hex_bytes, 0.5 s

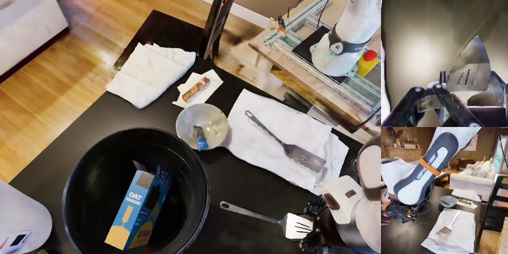R 268 648 52, -20 98 5, -33 -2 -94, 58. Camera 737, 0 89 46, 100 0 0

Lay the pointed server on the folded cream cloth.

54868874385A7F898ECCB
